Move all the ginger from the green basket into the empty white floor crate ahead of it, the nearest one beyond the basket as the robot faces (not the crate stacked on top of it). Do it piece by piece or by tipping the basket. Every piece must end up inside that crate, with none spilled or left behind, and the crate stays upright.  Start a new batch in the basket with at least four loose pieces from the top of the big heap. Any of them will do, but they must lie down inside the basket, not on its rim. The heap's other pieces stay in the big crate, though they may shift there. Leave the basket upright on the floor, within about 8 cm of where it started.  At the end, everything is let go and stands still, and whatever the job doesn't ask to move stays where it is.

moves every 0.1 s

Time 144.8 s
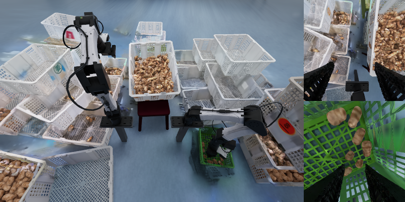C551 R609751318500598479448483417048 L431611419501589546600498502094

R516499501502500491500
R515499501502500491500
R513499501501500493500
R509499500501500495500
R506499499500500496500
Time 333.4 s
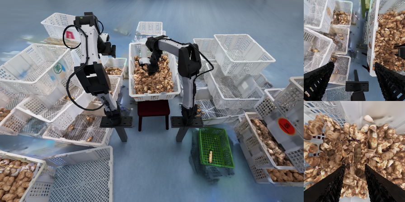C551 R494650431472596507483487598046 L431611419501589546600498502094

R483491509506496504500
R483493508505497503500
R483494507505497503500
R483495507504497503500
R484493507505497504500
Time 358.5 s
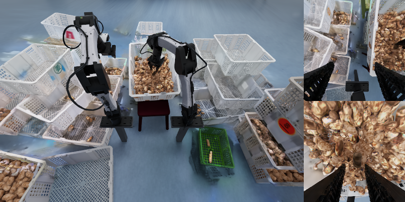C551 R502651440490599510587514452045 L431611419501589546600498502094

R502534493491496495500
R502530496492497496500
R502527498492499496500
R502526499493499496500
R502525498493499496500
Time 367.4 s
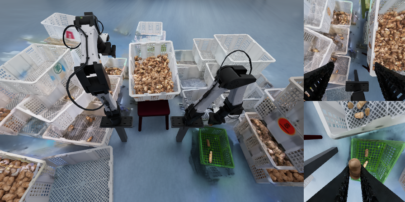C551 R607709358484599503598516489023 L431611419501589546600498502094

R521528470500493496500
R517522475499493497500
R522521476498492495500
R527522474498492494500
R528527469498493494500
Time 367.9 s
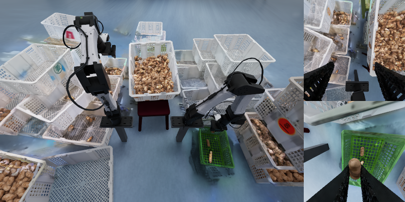C551 R612718350488599504599513494023 L431611419501589546600498502094

R522522473498495495500
R520523475497494495500
R521525474497493495500
R521531470497494495500
R517524474497495496500
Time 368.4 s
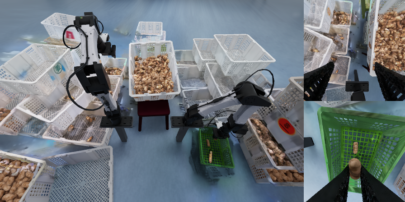C551 R619730340494600504600506497023 L431611419501589546600498502094

R514527476496495497500
R513531478496495497500
R512538476496495497500
R508530479496497498500
R507526484497497498500
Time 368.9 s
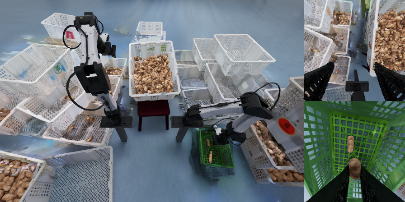C551 R622742334498600503600502501023 L431611419501589546600498502094

R507523488497497499500
R504524490497498500500
R500523491497499501500
R498518492
R499515493
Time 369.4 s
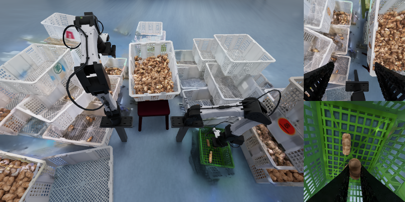C551 R623750333500600502600500503023 L431611419501589546600498502094

R500513493
R499513493
R497513494
R495513494498500502500
R495512494498500502500
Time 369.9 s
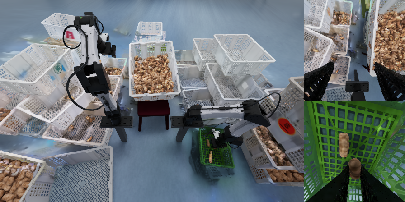C551 R624753332501600502600499503023 L431611419501589546600498502094

R496509494498500503500
R497506495498500503500
R498504495498500502500
R495504495498500503500
R494504496498500503500
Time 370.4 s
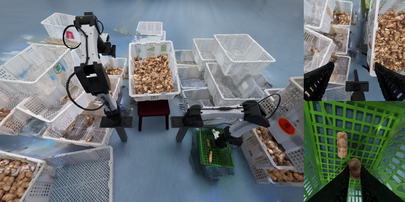C551 R624754332502600501600498503023 L431611419501589546600498502094

R494504496498500503500
R494504496499500503500
R495503497
R496501498
R496500500
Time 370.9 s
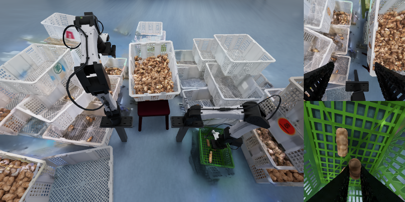C551 R624755330501600500600499503023 L431611419501589546600498502094

R496500502
R495500502
R496500502
R497500502
R498500501
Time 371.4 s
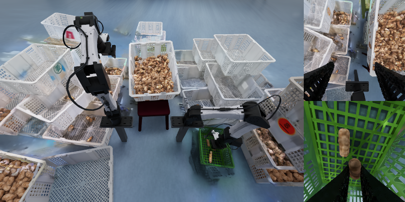C551 R623755331499600500600501503023 L431611419501589546600498502094

hold
hold
hold
hold
R501490501500500500522
R502481501500500500522
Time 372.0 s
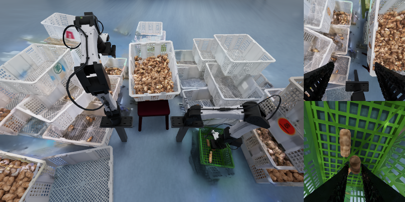C551 R622755331498600500600502503038 L431611419501589546600498502094

R501458508500500501513
R504435514
R500423523499501500500
R495425533500502502500
R482434540500504505500
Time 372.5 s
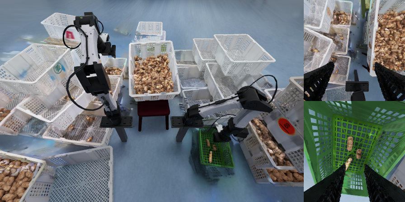C551 R622732338498600500600502506044 L431611419501589546600498502094

R469440544500506508500
R461444546499508509500
R459445546498509508500
R458446545497511507500
R457447543497512507500
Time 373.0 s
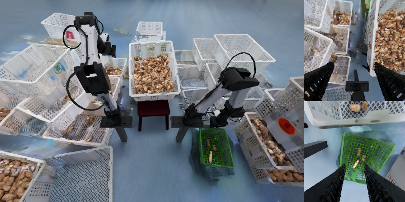C551 R612711357492600499600508505044 L431611419501589546600498502094

R457446542497514506500
R457445541497515506500
R457444540497517505500
R459443540498518505500
R464440541499518503500
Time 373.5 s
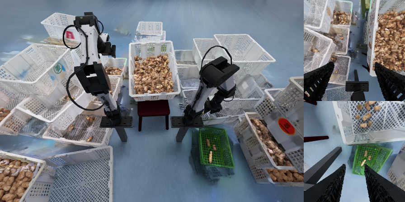C551 R600693372489599495599510498044 L431611419501589546600498502094

R465438542501518502500
R460438539501518502500
R456438537502518503500
R452440534502518503500
R451441533502518503500
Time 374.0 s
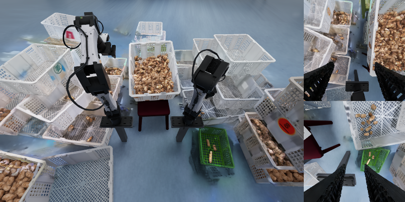C551 R588671390491600497599509488044 L431611419501589546600498502094

R447445532502517504500
R445447531502516504500
R449456526502515504500
R454463521502514504500
R459470519501514504500
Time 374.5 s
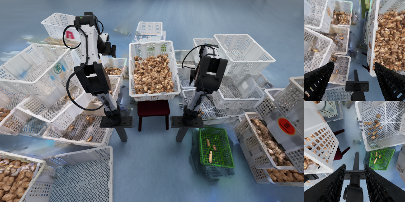C551 R569653403490599499597510480044 L431611419501589546600498502094

R469478515501512503500
R469480517502510503500
R467481519503509502500
R461478524504508502500
R468481521504508503500
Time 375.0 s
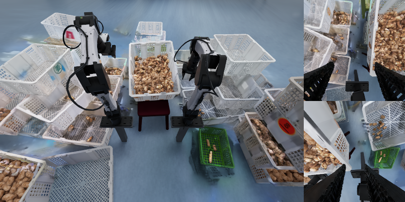C551 R555646411489599499596510474044 L431611419501589546600498502094

R469483521504508503500
R467484522504508502500
R459483526505507502500
R467486522505507502500
R469488522506508501500
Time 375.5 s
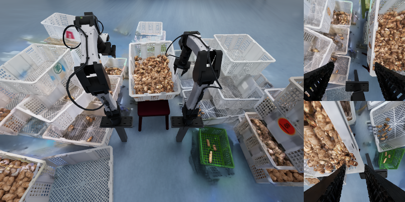C551 R544642418489599501595511472044 L431611419501589546600498502094

R468488525506508501500
R461487530508507500500
R468489526508506500500
R470491527509507500500
R469492531511508500500
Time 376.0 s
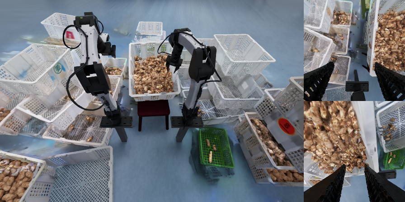C551 R532641423489599502594511468044 L431611419501589546600498502094

R463491537512508500500
R468492533512507500500
R467493535513507501500
R465494537515508501500
R459494541516508501500
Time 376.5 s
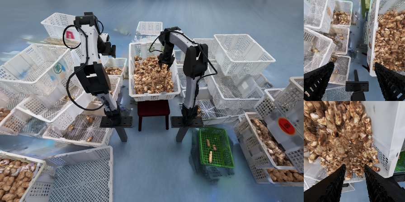C551 R519642432492599507593510465044 L431611419501589546600498502094

R465494536515507502500
R464495536515507502500
R463496537515508503500
R457496539516507503500
R462497534515506503500
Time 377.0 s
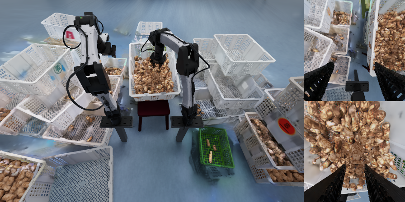C551 R507644439494599514592511462044 L431611419501589546600498502094

R467499530514506503500
R472498528513507503500
R473498527513506503500
R474498526512505504500
R477496522511504504500
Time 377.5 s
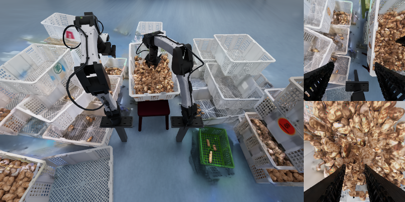C551 R499649443496598518591511460044 L431611419501589546600498502094

R482495521510504504500
R484496519509504503500
R486497518509503503500
R486499517508503503500
R486499516508502503500
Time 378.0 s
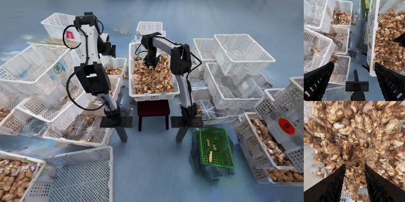C551 R497652445498598518590510458044 L431611419501589546600498502094

R486499515508502502500
R486497515508502503500
R487495515508502503500
R488492515509502503500
R488491515509502504500
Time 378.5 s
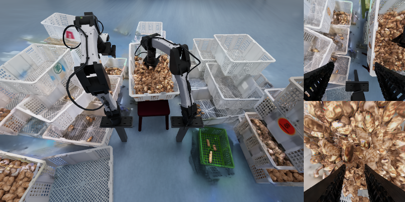C551 R497653445499598517590509458044 L431611419501589546600498502094

R488491515509502504500
R488491515509502504500
R489491513508502503500
R492493510506501503500
R495495507504501502500
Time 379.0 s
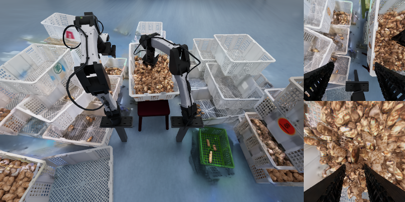C551 R494652448496597524589514458044 L431611419501589546600498502094

R499499503
hold
hold
hold
R501500498
R501500498
R501500499
R501500498
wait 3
R501509498497502499500
R502515498496505498500
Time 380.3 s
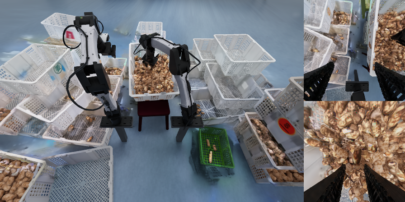C551 R494651449496597526589516457044 L431611419501589546600498502094

R502520497495506498500
R502523497494506498500
R502524497494506497500
R502523496494505497500
R502522496494505497500
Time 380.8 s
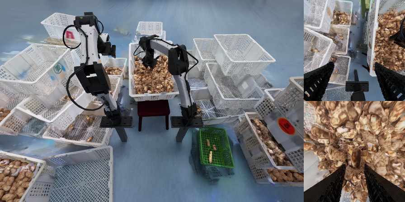C551 R494656449498597523586513450044 L431611419501589546600498502094

R503520496494505497500
R503519496495504498500
R502516497496502498500
R501513498497500498500
R501513498496499498500
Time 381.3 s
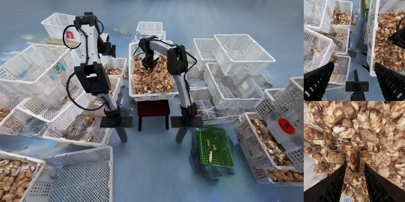C551 R494658449499598521584512448044 L431611419501589546600498502094

R502513498496499498500
R501512498497499498500
R501509498497499498500
R501508498497500498500
R501508498497500498500
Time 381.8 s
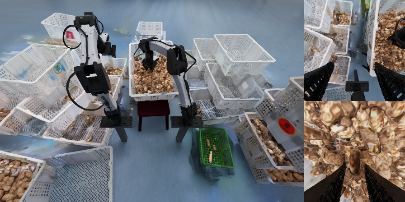C551 R494660449500598519585510448044 L431611419501589546600498502094

R501506499
R501502499
R501498499
R501497499
R501498498
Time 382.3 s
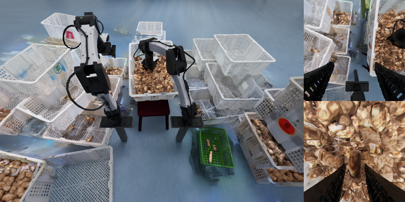C551 R494661449501598518585509448044 L431611419501589546600498502094

R501499498
R501500498
hold
hold
hold
R500500500500499500495
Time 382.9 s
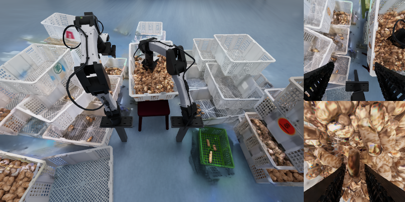C551 R494661449501598518585508447043 L431611419501589546600498502094

R500500500500499500495
R500500500500500500492
R500500500500500500492
R500500500500500500492
R500500500500500500492
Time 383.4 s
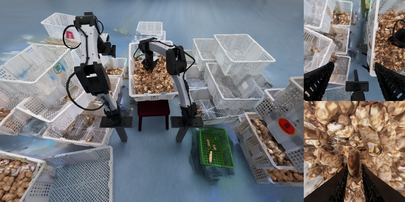C551 R494661449501598518585508447030 L431611419501589546600498502094

R500500500500500500492
R500500500500500500492
R500500500500500500492
R500500500500500500495
R500500500500500500495
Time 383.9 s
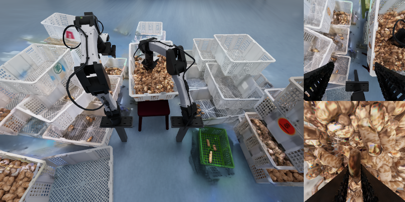C551 R494661449501598518585508447025 L431611419501589546600498502094

R500500500500500500506
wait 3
R499481501505500504500
R499461502509500507500
R500445502512500509500
R502429501515500511500
R510424498515500512500
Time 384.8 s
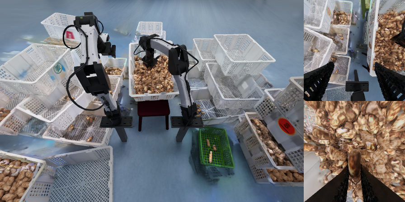C551 R494654449498597523584514448025 L431611419501589546600498502094

R517427494514500511500
R526443487508499509500
R536460482502499506500
R542476477497499504500
R532486479496498503500
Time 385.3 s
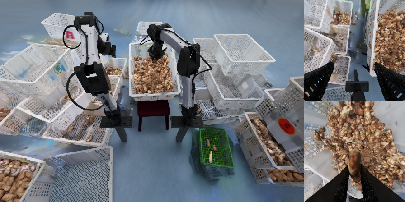C551 R505634445490594532582526448025 L431611419501589546600498502094

R530491476495497503500
R530493473494497503500
R535495469494497503500
R530493474495498503500
R529494473495498504500
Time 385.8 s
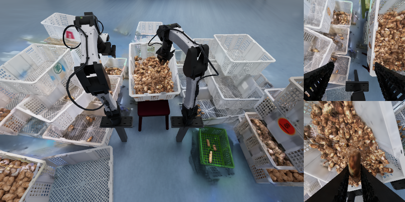C551 R517634437491597523582520446025 L431611419501589546600498502094

R529497471495498504500
R534502466493498504500
R527499471495498504500
R525500472496497504500
R525503470495497504500
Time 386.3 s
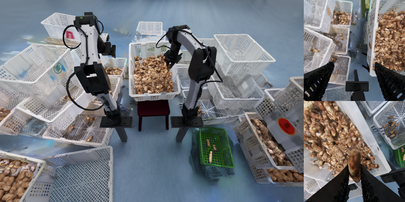C551 R528635429491598516581517444025 L431611419501589546600498502094

R531506466494498504500
R525503472496498504500
R524504471497498505500
R524506470497497505500
R529510466496498505500
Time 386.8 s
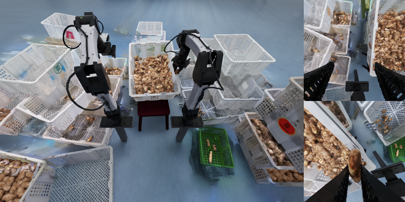C551 R542640419490599507580513442025 L431611419501589546600498502094

R522506473498498504500
R521508473499497504500
R522510473500497504500
R528514469499498504500
R521510477501498504500
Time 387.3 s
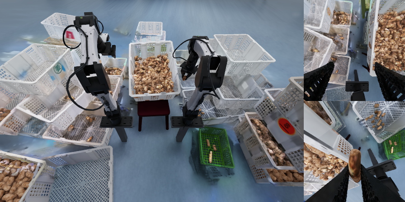C551 R555645409489599502579510440025 L431611419501589546600498502094

R519512479502497504500
R520516479503496504500
R526520477504497503500
R520515485506497502500
R519516489507496501500
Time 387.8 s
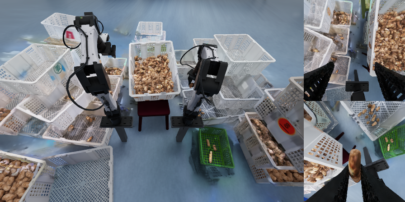C551 R565651399487599498578509439025 L431611419501589546600498502094

R521519490507496501500
R527524486507497500500
R522519490507496500500
R521520491508495499500
R524522491508495498500
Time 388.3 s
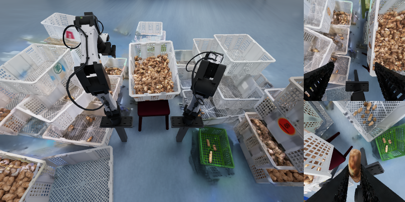C551 R574659392485599498578511439025 L431611419501589546600498502094

R528528487507496498500
R523522492507496497500
R523524492507495497500
R525527490506495497500
R528532485505497498500
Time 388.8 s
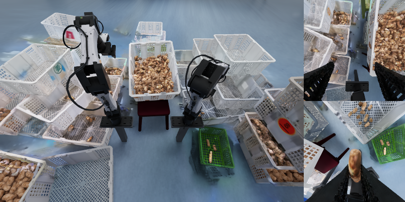C551 R583668385485599501578513438025 L431611419501589546600498502094

R522527489504496498500
R522528489504495497500
R524530487504495497500
R526535482504497497500
R521529487504496497500
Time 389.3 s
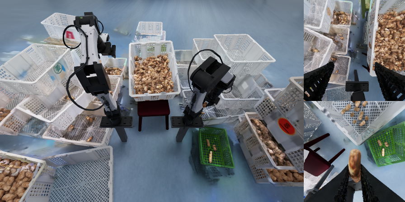C551 R590678379483599501577514438025 L431611419501589546600498502094

R521529487505495496500
R523531485505495496500
R524536480504497496500
R519529485504496496500
R520528486505496495500
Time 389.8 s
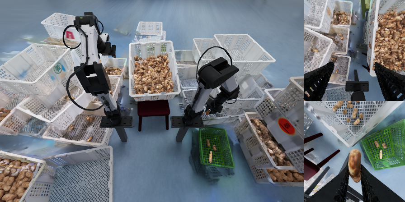C551 R598690371483599503578515439025 L431611419501589546600498502094

R522530484505496494500
R523536479505497495500
R518529484504496495500
R521528486505496493500
R523529485505496491500
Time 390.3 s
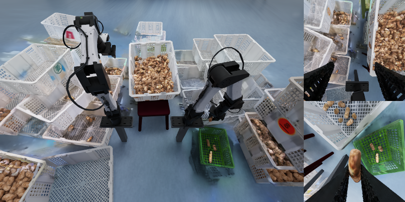C551 R605701363486599505579515440025 L431611419501589546600498502094

R524535481505497492500
R519529485505497493500
R521528487505496491500
R525528487505496489500
R528533484505497489500
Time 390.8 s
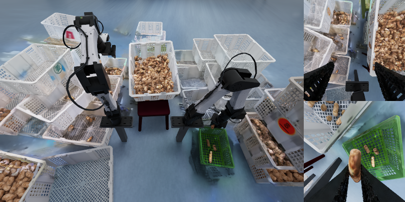C551 R611713355489599507580513441025 L431611419501589546600498502094

R525526488505498490500
R529526489505498488500
R533527490505497487500
R534533487505498487500
R528526491505498488500
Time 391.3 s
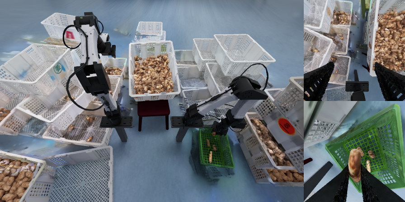C551 R617726349495599508581509442025 L431611419501589546600498502094

R526527493505498488500
R525530495505497488500
R524536494505498489500
R520530495504498490500
R518525498504499490500
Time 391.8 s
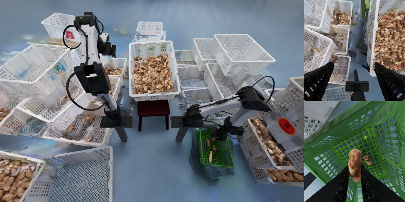C551 R621740345500600509582505443025 L431611419501589546600498502094

R517521501504499490500
R514520503504499492500
R511517503504499493500
R510512503504500494500
R509510503504500494500
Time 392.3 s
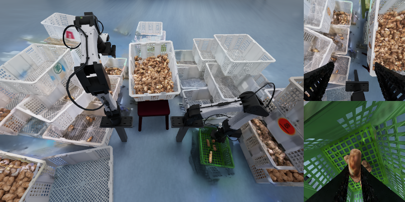C551 R623747344503600509583502444025 L431611419501589546600498502094

R507509504504500495500
R506509504505500495500
R504508505505500496500
R505508505505500496500
R505507505504500496500
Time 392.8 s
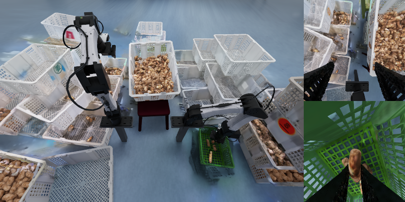C551 R624751344504599509583502444025 L431611419501589546600498502094

R505504504504500496500
R504501504504500496500
R504499504504500496500
R503499505504500496500
R503499505504500497500
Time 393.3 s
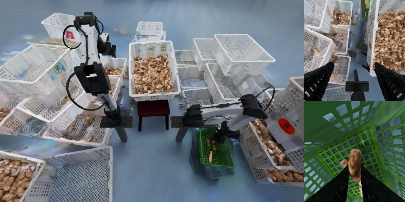C551 R625752345506599510583501444025 L431611419501589546600498502094

R501500504504500498500
R498500503503500499500
R496500502
R495501501
R497501501
